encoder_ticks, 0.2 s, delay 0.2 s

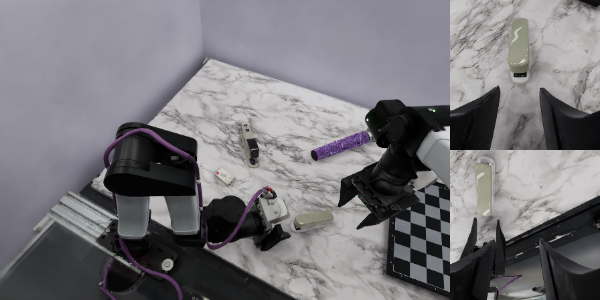R joints 32 102 95 -84 2 69, 249 -116 171, -1 -3 -100, -60 -80 3, 52. L joints -61 104 12 78 -13 -2, 212 8 48, 66 -71 -24, -74 -68 -1, 48. Camera -111 -6 726, 54 29 -79, 47 -88 -1
2407,3213,3128,1096,2066,2830,52,1358,3233,2190,2933,1901,2020,48

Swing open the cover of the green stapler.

2461,3280,3132,1164,2057,2893,52,1359,3223,2191,2925,1907,2021,48
